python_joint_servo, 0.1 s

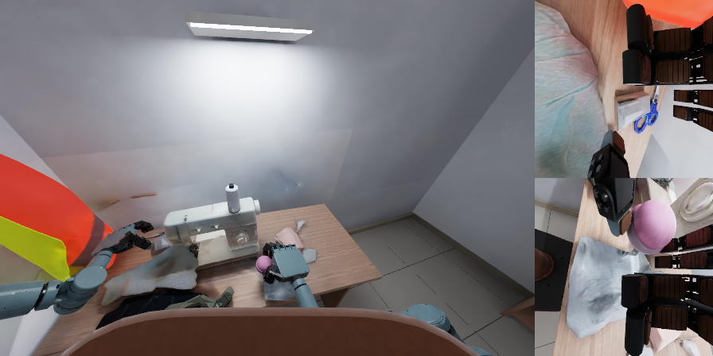R joints 127 -90 -23 75 -53 -82 -51, 354 -3 94, -6 38 -93, -99 11 11, 58, tips -70 -69 111, -90 -145 119, -62 -146 116, -14 -82 62, 5 -92 53. L joints -148 -34 21 90 37 -69 28, 469 561 92, 8 -36 -93, 76 63 -18, 98, tips -77 62 115, -98 172 112, -73 184 109, -12 82 59, 8 92 54. Torso joints 136. Base. Camera 54 0 711, 84 0 -55, 0 -100 -1
right.servo_j([2.223, -1.574, -0.394, 1.312, -0.933, -1.425, -0.893])
right.gripper.move(0.058)
right.move_thumb(-0.070, -0.069, 0.111)
right.move_index(-0.090, -0.145, 0.119)
right.move_middle(-0.062, -0.146, 0.116)
right.move_ring(-0.014, -0.082, 0.062)
right.move_little(0.005, -0.092, 0.053)
left.servo_j([-2.580, -0.592, 0.374, 1.572, 0.653, -1.207, 0.494])
left.gripper.move(0.098)
left.move_thumb(-0.077, 0.062, 0.115)
left.move_index(-0.098, 0.172, 0.112)
left.move_middle(-0.073, 0.184, 0.109)
left.move_ring(-0.012, 0.082, 0.059)
left.move_little(0.008, 0.092, 0.054)
torso.move(0.136)
base.move(0.000, 0.000, 0.000)

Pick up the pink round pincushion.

right.servo_j([2.207, -1.602, -0.408, 1.271, -0.940, -1.428, -0.870])
right.gripper.move(0.056)
right.move_thumb(-0.071, -0.069, 0.110)
left.gripper.move(0.100)
left.move_index(-0.097, 0.172, 0.112)
left.move_middle(-0.073, 0.183, 0.109)
